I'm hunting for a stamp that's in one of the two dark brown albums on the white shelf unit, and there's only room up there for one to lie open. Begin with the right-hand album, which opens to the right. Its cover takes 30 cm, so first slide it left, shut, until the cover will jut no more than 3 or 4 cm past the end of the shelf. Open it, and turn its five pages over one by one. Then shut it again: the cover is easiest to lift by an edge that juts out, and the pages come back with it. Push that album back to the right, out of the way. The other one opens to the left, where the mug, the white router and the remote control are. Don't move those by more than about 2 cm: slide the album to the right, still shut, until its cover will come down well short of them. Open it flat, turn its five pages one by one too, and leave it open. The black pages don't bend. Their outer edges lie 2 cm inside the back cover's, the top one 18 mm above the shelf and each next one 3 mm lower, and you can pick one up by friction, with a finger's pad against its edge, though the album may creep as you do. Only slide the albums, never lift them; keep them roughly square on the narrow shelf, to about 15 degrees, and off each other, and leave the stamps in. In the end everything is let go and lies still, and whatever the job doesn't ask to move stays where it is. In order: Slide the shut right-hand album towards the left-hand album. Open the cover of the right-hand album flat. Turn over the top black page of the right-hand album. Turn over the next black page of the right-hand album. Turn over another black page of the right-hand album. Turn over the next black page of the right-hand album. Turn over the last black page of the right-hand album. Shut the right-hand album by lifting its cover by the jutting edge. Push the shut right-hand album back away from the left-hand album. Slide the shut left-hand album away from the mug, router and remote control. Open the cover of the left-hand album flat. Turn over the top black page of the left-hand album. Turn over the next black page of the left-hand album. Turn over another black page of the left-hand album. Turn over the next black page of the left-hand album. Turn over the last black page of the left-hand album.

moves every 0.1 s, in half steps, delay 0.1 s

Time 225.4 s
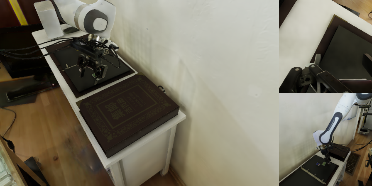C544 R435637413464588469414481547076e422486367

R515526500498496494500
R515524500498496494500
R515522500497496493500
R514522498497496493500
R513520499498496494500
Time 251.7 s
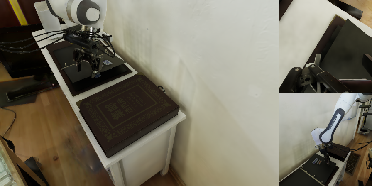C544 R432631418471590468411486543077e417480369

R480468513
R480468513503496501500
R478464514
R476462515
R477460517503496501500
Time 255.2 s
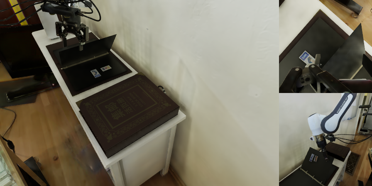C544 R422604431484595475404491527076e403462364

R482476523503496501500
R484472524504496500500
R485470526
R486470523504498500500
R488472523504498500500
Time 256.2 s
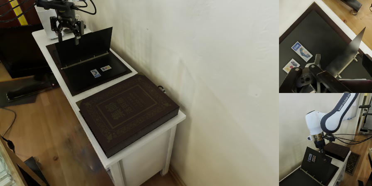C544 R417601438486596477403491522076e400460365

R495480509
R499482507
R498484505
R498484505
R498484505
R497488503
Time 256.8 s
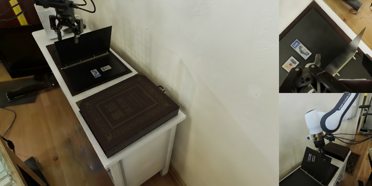C544 R416599439487597478403491521076e399460365

R497492499
R498496496
R498498494
R498500494
hold
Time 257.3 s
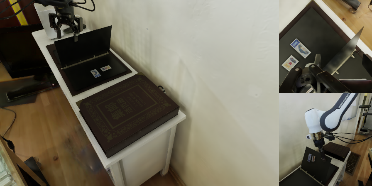C544 R416598440486597479403491522076e399459364

hold
hold
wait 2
R489494526496512491500
R476488551493524479500
R466488573490534467500
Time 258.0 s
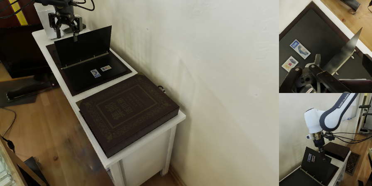C544 R415597440486597478403492524076e398460365

R462492584488538462500
R467502586486538458500
R474510587486540458500
R486520589486542456500
R493528590486542456500
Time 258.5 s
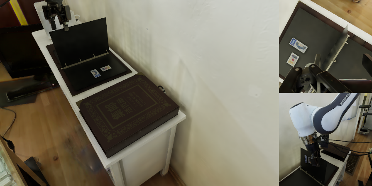C544 R405592454501596473412513545076e389463374

R494536594486542456500
R493540596487542455500
R487552597495532463500
R484562596502520469500
R486564584504512474500
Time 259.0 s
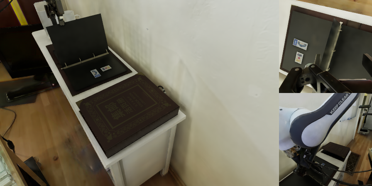C544 R398595470514592465429534561076e381475388

R489576572508504479500
R491584565512500482500
R489594561514498483500
R498578551513498486500
R502588540514496487500
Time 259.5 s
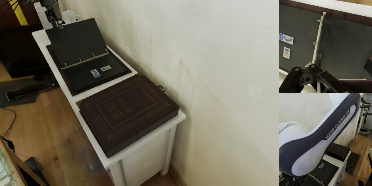C544 R391605481520593468433537564076e376487395

R505596533518496490500
R506610530519496489500
R509594520516498491500
R512598508512498493500
R515600500510498493500
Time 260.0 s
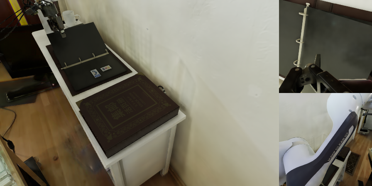C544 R389619485523594476432533565076e375494398

R517584499509498492500
R522586486506498493500
R533590471502498490500
R527578482501500491500
R519564494499500492500
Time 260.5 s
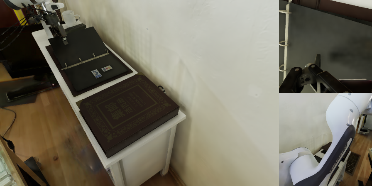C544 R388630487523596481431530566077e374500400

R502548525499500492500
R487536551501500491500
R478528561501500491500
R475510559501500493500
R478496551
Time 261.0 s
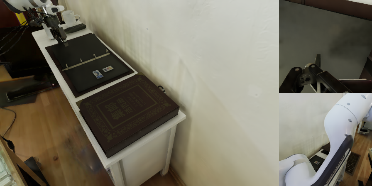C544 R385633492525595481432531566076e372507402

R497460523
R513428499
R540444466497498508500
R558464436493496518500
R571490411491494525500
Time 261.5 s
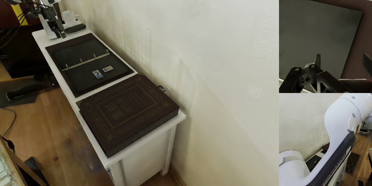C544 R385623497525595482431531566076e371507402

R559506418493496525500
R554514418498496525500
R545514418498494525500
R545512413498492527500
R535508429501494522500
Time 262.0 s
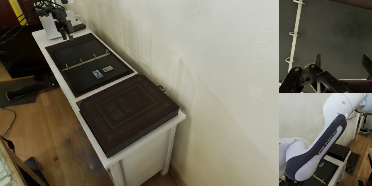C544 R398622485512597477426524562076e382497397

R536506426502496519500
R535504420502496519500
R538506412502496519500
R530506424502496514500
R531504419502496514500
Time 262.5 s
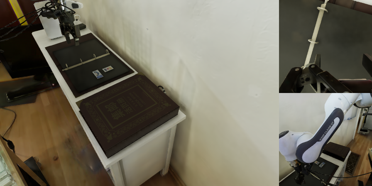C544 R407623473501597475422516560076e392490392

R529504416503496516500
R531504410503496518500
R526504424504498514500
R529504420504498514500
R527504416503496516500
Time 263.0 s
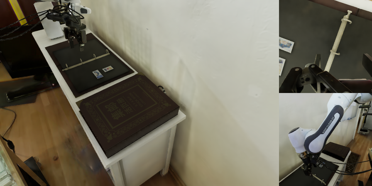C544 R415623459493596474419510558076e399484386

R527504410503496518500
R522504425504498514500
R523504423504498514500
R524504420504498515500
R526506413503496516500
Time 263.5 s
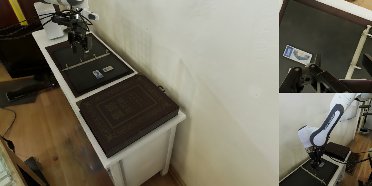C544 R422623445484595472417503556076e406481379

R522504430504498514500
R525504426504498514500
R526504424503496516500
R526504419502496519500
R530512413501498517500
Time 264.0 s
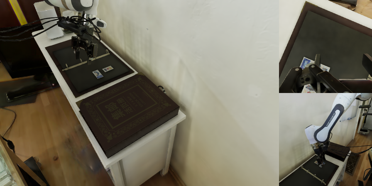C544 R428624432475592471416494554076e411479373

R534520412499498513500
R531524419499498509500
R525538431501498506500
R519548444
R514556457
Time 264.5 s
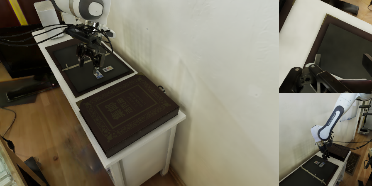C544 R436627418468590470416488553076e417479368

R513558468
R510554478
R508550488
R507546497
R507542501
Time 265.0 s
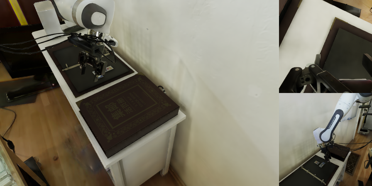C544 R437633413467589470416487553076e419482367

R508542503
R511542504
R511544504502500495500
R511542504502500495500
R510536502502498495500
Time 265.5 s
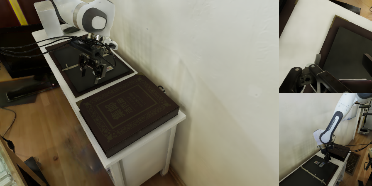C544 R436636413466589470417486554076e420484368

R512532502501498493500
R512526502501498493500
R512524502501498493500
R511524500501498493500
R511524500501498493500
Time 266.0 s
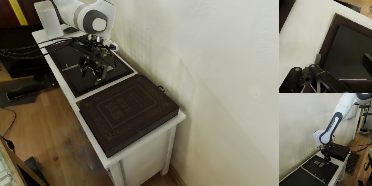C544 R436637414466589470417486554076e421486368

R508522499
R506516498
R502508499
hold
hold
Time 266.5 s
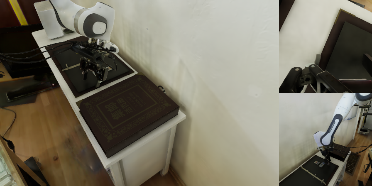C544 R437641413468590471416488553076e421487369

R501496502
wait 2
R499496498
R499496498
R499496498
R499496498
R499496498
R499496498
R499496498
R499496498
R499496498
R499496498
R498498496
R494498502
R492498506
R492498506
R489500509
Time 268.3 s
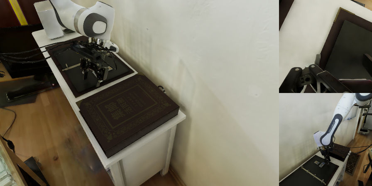C544 R437641414469590471416488553076e421487369

R489504511
R491506510
R492508508
R494510507
R496514506
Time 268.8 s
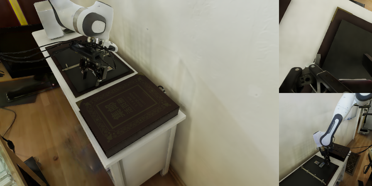C544 R436641415469590470416489553076e420487370

R496516506
R497518503
R498520505
R498522505
R498524505
R499526507
R501524506
R501522508
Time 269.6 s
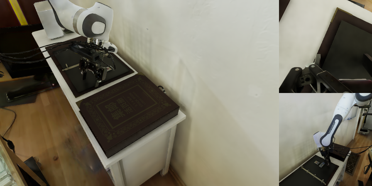C544 R436641414469590470416488553076e421488370

R501520508
R504518509
R504518509
R501516508
R500500500
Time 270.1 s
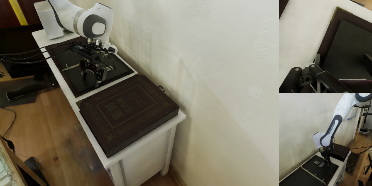C544 R436642415469590470416488553076e421489370

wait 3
R496500506
R490500513503498501500
R489500515
R485500520
R481500526503496501500
R482500523
R485500520
R487498514
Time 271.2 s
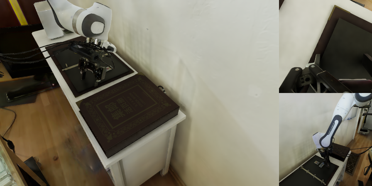C544 R434642416469590470415489552077e420489371

R486496513
R483492512
R482490510
R482486510501498502500
R480482509
R480478509
R480476509
R480472509503496501500
R480468509
R480464509
R480464509
R480464509
R478464509
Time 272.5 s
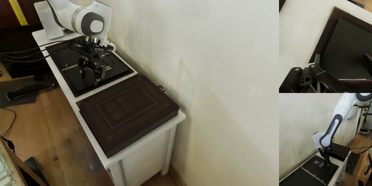C544 R434641416470590470415489551077e419487371

R478464509
R478462509503496501500
R478462509
R478462509
R478462509
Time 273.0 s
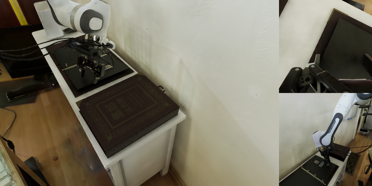C544 R434638416471591470415489551077e419485371

R478464509
R478464509503496501500
R477464508
R475464508
R476464510
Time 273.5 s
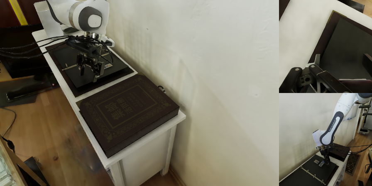C544 R434636417471591470414490550077e418483370

R476464510503496501500
R475462508
R475462508
R475462508504496500500
R474462511
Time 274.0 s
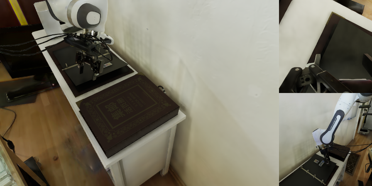C544 R434633417472591470414490550077e417481369

R474462511
R474462511
R474464511504496500500
R472462512504496500500
R471460513504494500500
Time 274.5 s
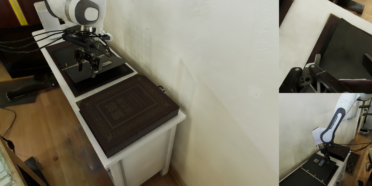C544 R434630418473592471413490549077e416478369

R471458513504494500500
R470456515504494500500
R471456514504494500500
R471456514504494500500
R470456515504494500500
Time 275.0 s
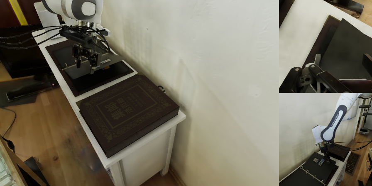C544 R433626419475593472412491547077e414475368

R471460513504494500500
R471462513504494500500
R471462513504494500500
R470462515504494500500
R468460516504494500500
